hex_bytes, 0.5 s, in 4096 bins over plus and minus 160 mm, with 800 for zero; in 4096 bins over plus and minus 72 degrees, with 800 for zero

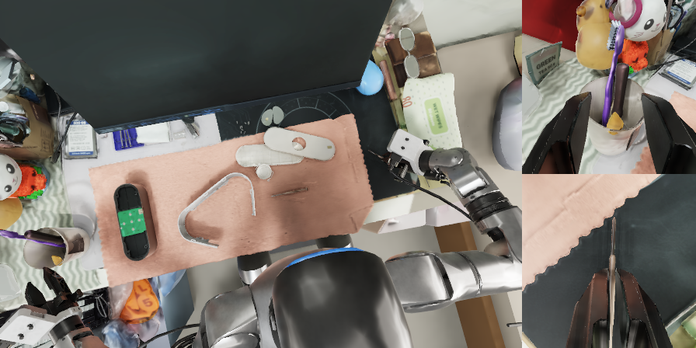R 306 721 95, -45 87 18, 47 6 88, 5. L -411 575 -153, -68 30 67, 70 -2 71, 36. Camera 750, 0 100 8, 100 0 0

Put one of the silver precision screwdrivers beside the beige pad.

7868038A07FE7F8805BEE7F27FE7FE8008008008D3
